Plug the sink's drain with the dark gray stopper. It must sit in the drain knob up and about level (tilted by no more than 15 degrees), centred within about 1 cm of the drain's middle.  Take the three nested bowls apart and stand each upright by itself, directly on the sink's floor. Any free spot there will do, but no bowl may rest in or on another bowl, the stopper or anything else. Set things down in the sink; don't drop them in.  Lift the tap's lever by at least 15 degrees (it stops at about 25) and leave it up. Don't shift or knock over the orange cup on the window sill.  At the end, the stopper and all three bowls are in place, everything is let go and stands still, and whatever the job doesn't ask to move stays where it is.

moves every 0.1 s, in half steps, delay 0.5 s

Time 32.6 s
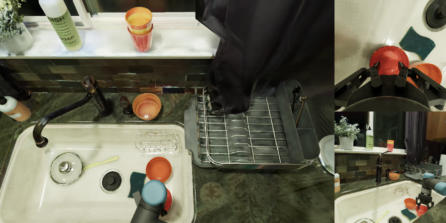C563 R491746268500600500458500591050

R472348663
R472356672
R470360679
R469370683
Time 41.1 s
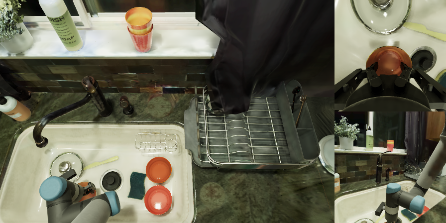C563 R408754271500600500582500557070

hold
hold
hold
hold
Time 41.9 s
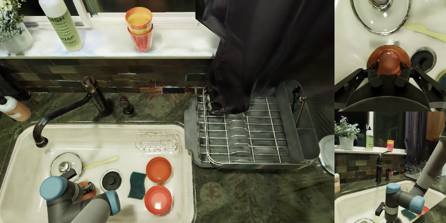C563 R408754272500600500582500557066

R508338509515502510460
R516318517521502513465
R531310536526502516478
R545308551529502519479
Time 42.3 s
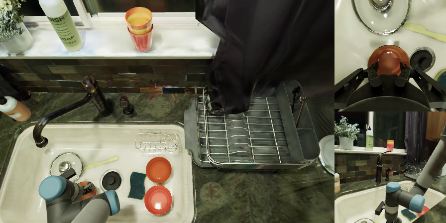C563 R408752272500600500582500557061

R557310564529502519486
R566314573530502521500
R571318579530502521500
R574320582532504519500
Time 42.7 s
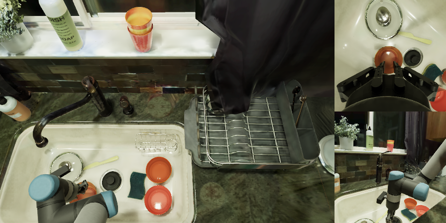C563 R409734273497600505582500557023

R577322584532504519500
R578320586532504519495
R581320589532502519514
R582320590532502519500
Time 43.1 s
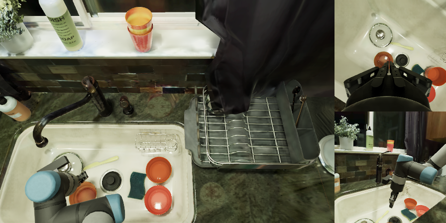C563 R415711281489598517583500556005

R582320590532502519500
R583320592532502519500
R583322592530502521495
R586322592530502521486
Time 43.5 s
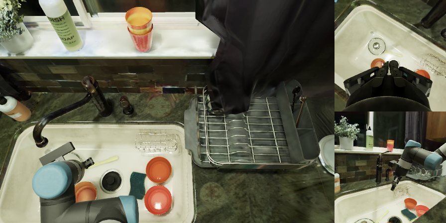C563 R424690291481594529583500555005

R582330587529502519486
R581338583529502519486
R573356574526502516495
R564372566524502513500
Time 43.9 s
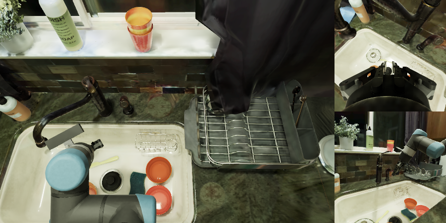C563 R434669302474587541584499554019

R553394554519502512500
R544412544517502509500
R530438529511502506495
R519460518507500504514
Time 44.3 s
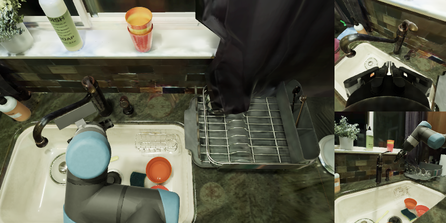C563 R443649313467579551584500554005

R510476510
R504486504
R501492501
R501496501501500499495
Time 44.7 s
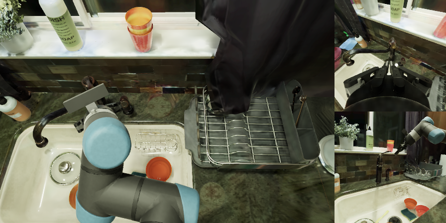C563 R450636320464573558585500553005

R500496500501500499486
R500498500501500499486
R500498500500500500486
R500498500500500500495
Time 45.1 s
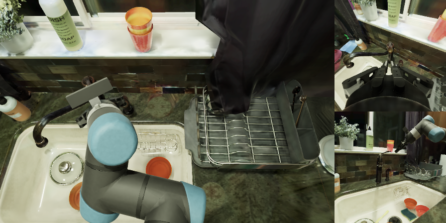C563 R452633322463571560585500553015

hold
hold
hold
hold
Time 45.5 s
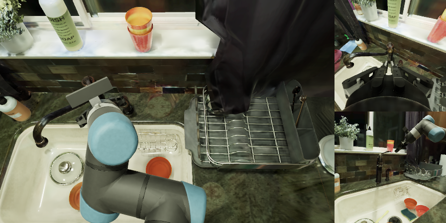C563 R452633322463571560585500553008

R494510508500500500490
R490520518
R485528528
R482536536
R480540540
R479542542
R476538545
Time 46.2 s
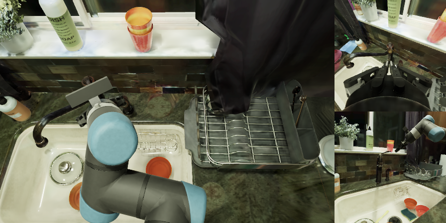C563 R452632322463571560585500553005

R476532547
R476512545
R476494542
R476478539
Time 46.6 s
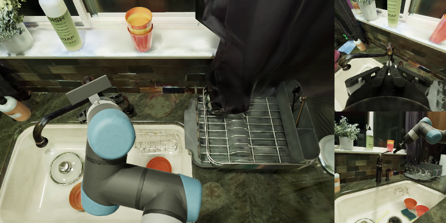C563 R450636326463571560585500553001

R476470539
R475468537
R473468539
R475472537
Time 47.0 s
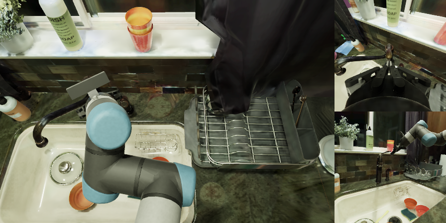C563 R447639331463571560585500553001

R476476536
R482484528
R487492518
R491498511
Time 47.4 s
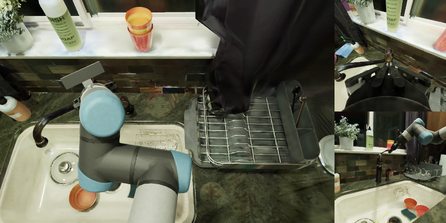C563 R445635335463571560585499553001

R494502505
R496502504
R497504503
R499504501
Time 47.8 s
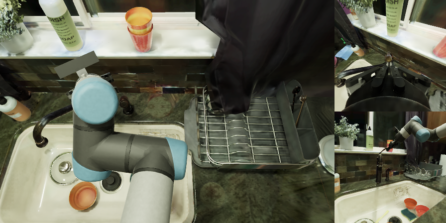C563 R442631339463571560585500553001

R499504501
hold
R509498486500500500540
R518492469500500500540
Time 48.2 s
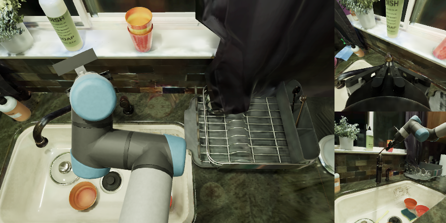C563 R442631340463571560585500553001

R531476449500500500540
R543458432500500500540
R548446425500500500540
R549440424500500500540
R545444431500500500540
R539450439500500500540
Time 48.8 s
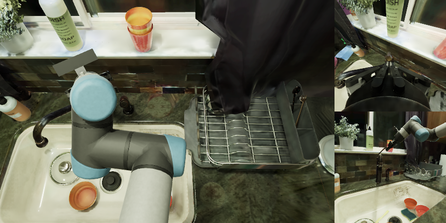C563 R442631339463571560585500553006

R527464456500500500538
R518476469500500500525
R510486482501500499510
R507492490
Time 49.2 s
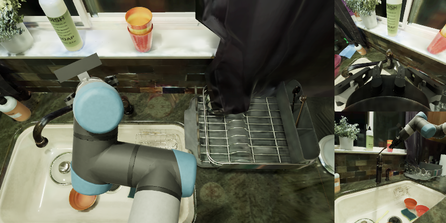C563 R447625331463571560585500553044

R504496493
R506498495
R504498496
R503500497
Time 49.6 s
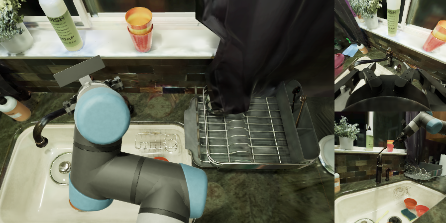C563 R450621326462571560585500553082

hold
hold
hold
hold
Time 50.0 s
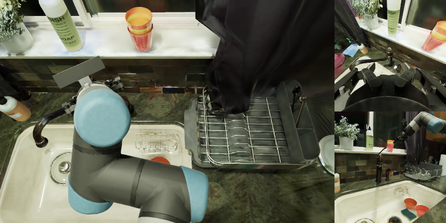C563 R451620325463571560585500553085

hold
hold
hold
hold
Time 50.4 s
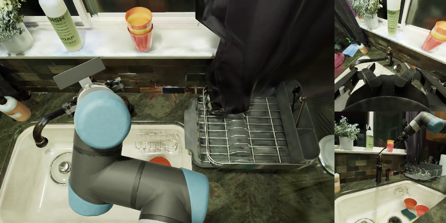C563 R451620325463571560585499553085

hold
hold
hold
hold
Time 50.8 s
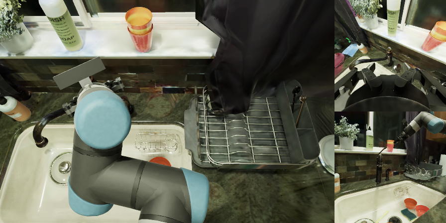C563 R451620325463571560585499553085

hold
hold
hold
hold
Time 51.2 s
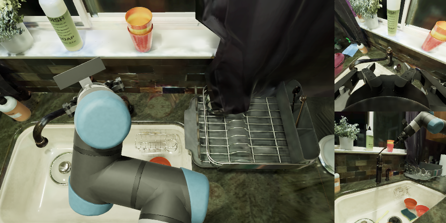C563 R451620325463571560585499553085

done
